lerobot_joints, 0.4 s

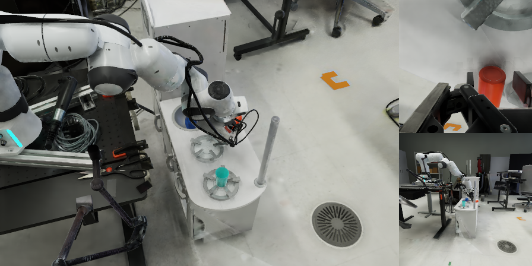R joints -10 90 19 -66 -1 167 -51, 706 91 32, 23 28 -93, -66 75 6, 51. Camera 358 -840 1202, 15 62 -77, 97 -23 1
{"j1.pos": -9.8, "j2.pos": 89.8, "j3.pos": 18.5, "j4.pos": -66.4, "j5.pos": -1.1, "j6.pos": 166.9, "j7.pos": -51.0, "grip.pos": 59}

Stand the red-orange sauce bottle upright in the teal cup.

{"j1.pos": -9.3, "j2.pos": 94.5, "j3.pos": 20.2, "j4.pos": -59.4, "j5.pos": -1.0, "j6.pos": 164.6, "j7.pos": -52.3, "grip.pos": 59}
